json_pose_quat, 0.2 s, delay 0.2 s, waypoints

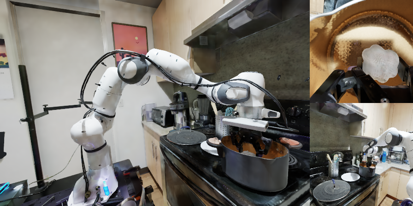R 560 -384 94, -3 0 -100, -14 99 1, 55. Camera 12 -668 395, 43 90 -9, 90 -43 -7
{"arm": {"position": [0.560, -0.384, 0.094], "rotation": [0.017, 0.068, -0.998, -0.002], "gripper": 0.055}}

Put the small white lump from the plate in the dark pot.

{"arm": {"position": [0.564, -0.388, 0.034], "rotation": [0.001, 0.074, -0.997, 0.000], "gripper": 0.014}}
